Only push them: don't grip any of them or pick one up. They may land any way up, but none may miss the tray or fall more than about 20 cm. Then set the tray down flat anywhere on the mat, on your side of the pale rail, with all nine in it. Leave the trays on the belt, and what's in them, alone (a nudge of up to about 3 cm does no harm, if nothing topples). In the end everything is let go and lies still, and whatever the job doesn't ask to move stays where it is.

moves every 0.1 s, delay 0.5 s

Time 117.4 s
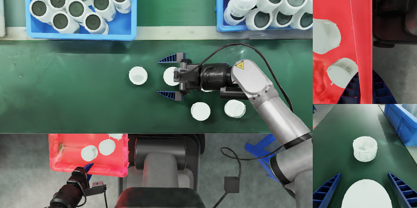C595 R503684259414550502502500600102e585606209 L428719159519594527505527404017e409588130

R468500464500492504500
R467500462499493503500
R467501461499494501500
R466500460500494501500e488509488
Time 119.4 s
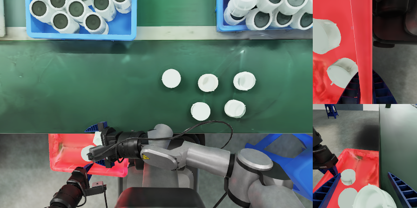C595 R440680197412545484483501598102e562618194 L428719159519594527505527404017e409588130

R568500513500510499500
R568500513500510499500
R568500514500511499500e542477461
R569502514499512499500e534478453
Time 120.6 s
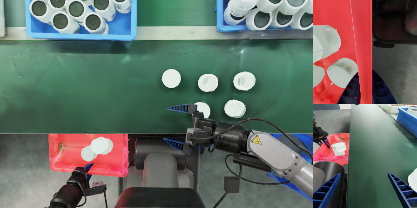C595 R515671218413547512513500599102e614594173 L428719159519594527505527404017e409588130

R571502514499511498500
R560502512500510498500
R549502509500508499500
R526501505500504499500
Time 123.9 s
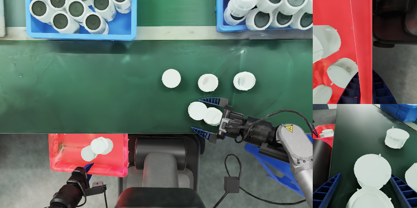C595 R537684224414546520523500597102e606601165 L428719159519594527505527404017e409588130

R443498495500489501500e473518522
R443497495500488502500
R444498495501486501500
R444499494500485500500
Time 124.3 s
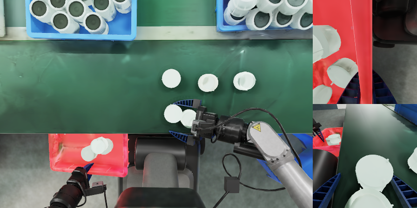C595 R515684221412546511512501599102e601606169 L428719159519594527505527404017e409588130

R443498494500487500500
R444498494501489500500
R445499491500490501500
R445499489500491500500
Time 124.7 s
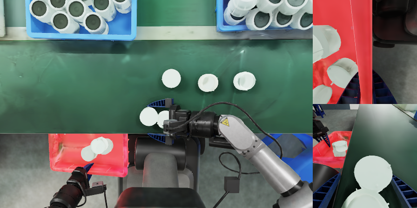C595 R493684219411545497496501600102e591612179 L428719159519594527505527404017e409588130

R448500481500495500500
R451499475
R458500467500505500500
R462499464500509500500
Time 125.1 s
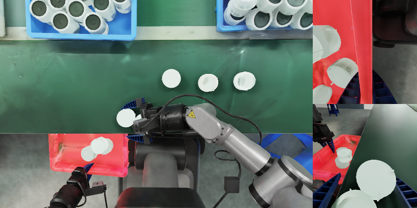C595 R470684216413545482480500598102e576616191 L428719159519594527505527404017e409588130

R469498461499507501500
R473497465499506501500e491503482
R495484491499501501500e509499505
R514469513500494501500
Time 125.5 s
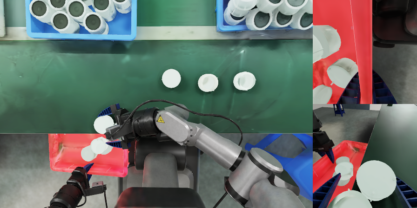C595 R450684209414546479476500597102e561618193 L428719159519594527505527404017e409588130

R534469540502495499500
R543472548502497499500
R552486552501501499500
R554496552501504499500
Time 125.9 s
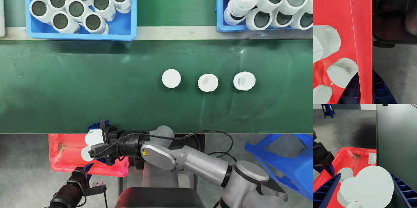C595 R439683196412545487486501599102e559620186 L428719159519594527505527404017e409588130

R557502551501505498500
R557500551501505498500
R558501552501505498500
R558502552501505498500
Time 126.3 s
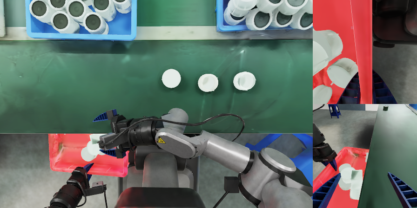C595 R453672210413545482480501598102e571616195 L428719159519594527505527404017e409588130

R557502552500505497500
R557501552500505497500
R548500545501504498500
R540501537501504499500
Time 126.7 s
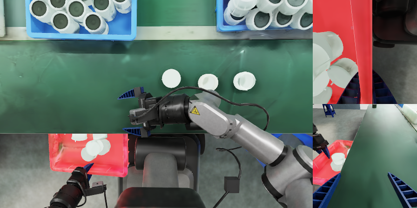C595 R475671229413547487486501599102e584611199 L428719159519594527505527404017e409588130

R520500519
R507500508
hold
hold
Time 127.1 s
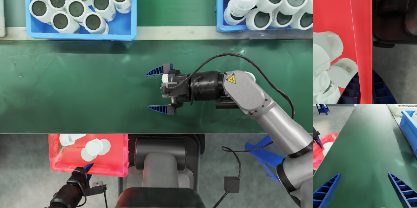C595 R498672249413549492491501600102e591606203 L428719159519594527505527404017e409588130

hold
hold
R499516501
R499532501499500500500
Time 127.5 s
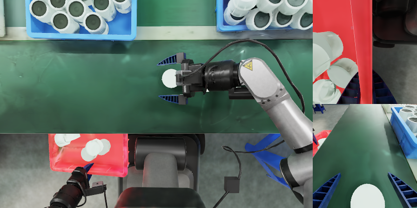C595 R505672256413550495494500600102e591605206 L428719159519594527505527404017e409588130

R500532500
R500523501
R489511494
R478503487
R464500476500497500500
R458500470500495500500
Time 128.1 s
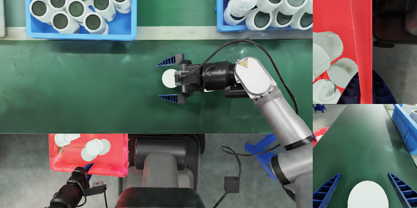C595 R505680256413550494494500600102e586607207 L428719159519594527505527404017e409588130

R453500467500493502500
R454500468500492504500
R455500468500492504500
R457501467499492503500
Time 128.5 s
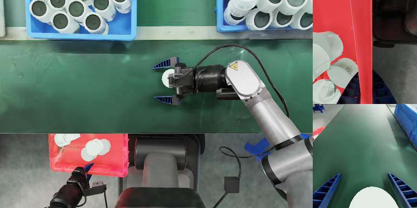C595 R499684253414550495494501600102e582609207 L428719159519594527505527404017e409588130

R459501465500493501500
R462501463500493500500
R463499459500494501500
R464500458500495500500
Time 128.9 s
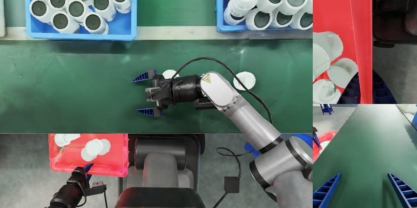C595 R481683240413547486485501599102e575612205 L428719159519594527505527404017e409588130

R465500457
R464499457501500501500
R464499457500505501500
R465498456499508501500
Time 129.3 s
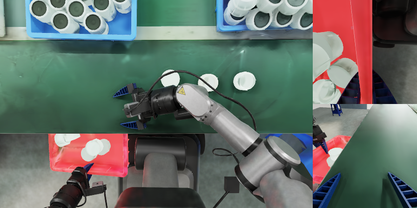C595 R465684227414546478476501597102e567614203 L428719159519594527505527404017e409588130

R467498459500508501500
R470498461500507501500e489504481
R491484487500501501500e506499503
R512471509500494501500
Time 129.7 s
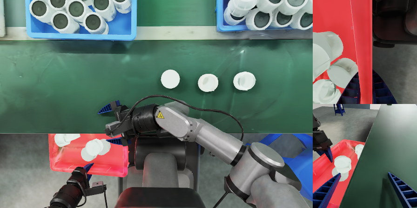C595 R451684211414546478475501597102e561617197 L428719159519594527505527404017e409588130

R533470532502496500500
R544471536
R555484534501505499500
R560495531501510499500
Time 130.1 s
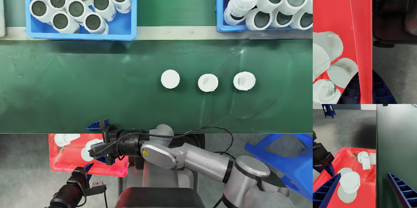C595 R439683197412545486485502599102e560619189 L428719159519594527505527404017e409588130

R563502526500512499500
R563501527500512499500
R563500527500512499500
R563501528500512499500
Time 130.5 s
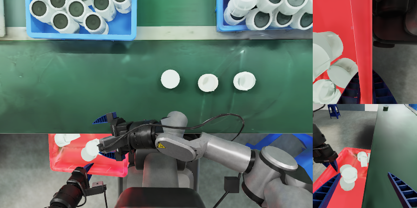C595 R453672207412545484482501598102e573616195 L428719159519594527505527404017e409588130

R563502527500511499500
R563502528500512498500e525484472
R564502527499512498500e520486471
R564501527499512499500
